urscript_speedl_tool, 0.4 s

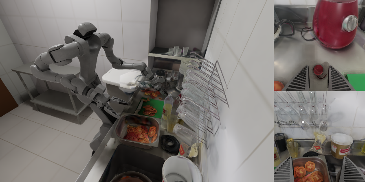R -89 572 623, 88 36 -30, -31 -1 -95, 119. L 315 832 1137, 66 72 -24, -34 0 -94, 48. Camera 878, 0 56 83, 100 0 0

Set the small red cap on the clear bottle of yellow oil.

speedl(in_tool([0.000, 0.000, 0.000, 0.00, 0.00, 0.00]), a=5) # right
rq_move(2) # right
speedl(in_tool([-0.015, 0.001, 0.039, 0.00, 0.00, -0.01]), a=5) # left
rq_move(158) # left
